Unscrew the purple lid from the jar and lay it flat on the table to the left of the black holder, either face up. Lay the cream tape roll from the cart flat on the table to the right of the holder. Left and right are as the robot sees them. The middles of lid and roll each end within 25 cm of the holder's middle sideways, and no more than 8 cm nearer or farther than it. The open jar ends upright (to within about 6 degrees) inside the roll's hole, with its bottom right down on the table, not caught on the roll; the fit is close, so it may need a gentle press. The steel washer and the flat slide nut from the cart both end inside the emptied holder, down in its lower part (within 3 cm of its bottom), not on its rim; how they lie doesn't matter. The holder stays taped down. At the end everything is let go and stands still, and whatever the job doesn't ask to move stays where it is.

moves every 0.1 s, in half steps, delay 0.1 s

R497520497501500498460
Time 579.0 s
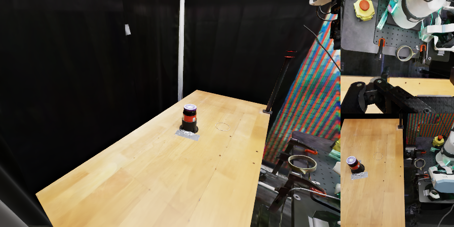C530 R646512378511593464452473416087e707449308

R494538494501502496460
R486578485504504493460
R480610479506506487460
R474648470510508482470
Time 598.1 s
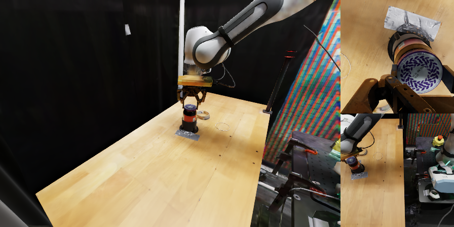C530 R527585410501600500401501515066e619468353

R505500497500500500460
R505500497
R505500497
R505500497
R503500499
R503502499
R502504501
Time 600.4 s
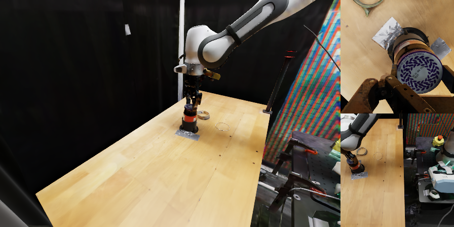C530 R528584410499600500534500406066e625467362

R499480502501496496490
R499468502
R499462504
R499460504
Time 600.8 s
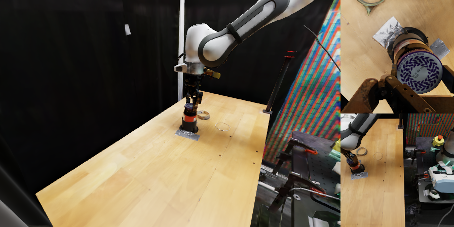C530 R529582409500600500536500407066e625466361

R495470509
R496480513
R495488515
R495494515
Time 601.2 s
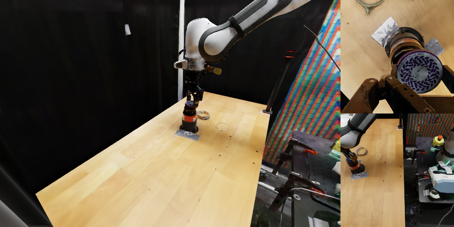C530 R529578408500600500537500407066e626465361

R495494515
R495494515
R493494515
R492494512
R492498510
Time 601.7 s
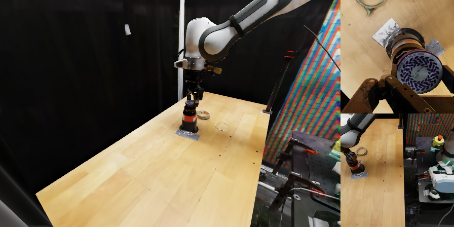C530 R529578409500600500536500407066e626465361

R492502506
R495506503
R496508501
R496508501
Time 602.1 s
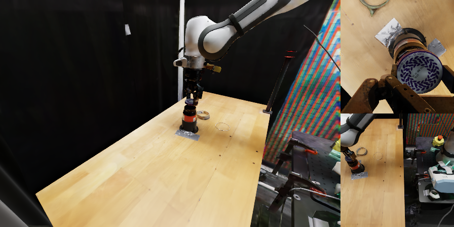C530 R528577410500600501537500407066e626465361

R497506501
hold
hold
hold
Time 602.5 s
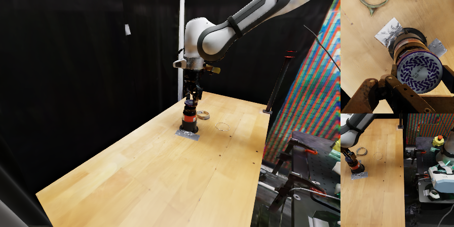C530 R528578410501600500537500407066e626466361

hold
hold
R487498483500510500490
R473496466500522500490
